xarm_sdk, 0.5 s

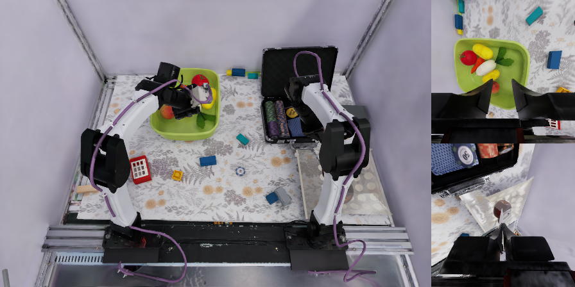R 315 -343 143, -5 -57 -82, -2 -82 57, 2. L 428 122 173, 36 -54 -76, -93 -14 -34, 49. Camera -182 6 950, 51 2 -86, 1 -100 -2
right.set_servo_cartesian([314.5, -343.0, 142.6, 145.2, 1.5, -2.5])
right.set_gripper_position(17)
left.set_servo_cartesian([427.8, 122.2, 173.1, -155.6, -33.6, -95.5])
left.set_gripper_position(459)

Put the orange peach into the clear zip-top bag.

right.set_gripper_position(0)
left.set_servo_cartesian([483.2, 242.4, 128.2, -159.2, -18.3, -82.2])
left.set_gripper_position(466)
